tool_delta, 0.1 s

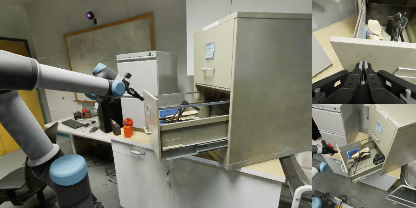R -103 177 908, 72 65 26, 34 -1 -94, 1. Camera 563, -1 23 97, 100 6 0

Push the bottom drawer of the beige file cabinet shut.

R510500511501501500499
